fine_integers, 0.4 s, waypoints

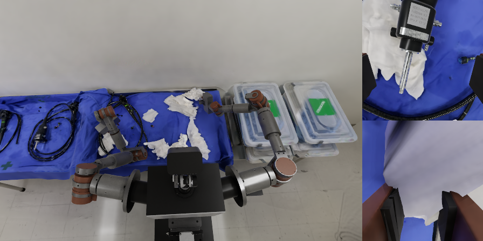R 716 -193 85, 82 28 -50, 49 12 86, 21. L 452 465 144, 24 3 -97, 66 -74 14, 72. Camera -174 22 1321, 49 -3 -87, -5 -100 0
71634,-19327,8524,13962,18609,11112,2052,45172,46535,14404,28586,11065,3668,7200

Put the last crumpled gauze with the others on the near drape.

71528,-19349,8328,13998,18543,11113,902,45091,46335,14302,28591,11056,3653,7200
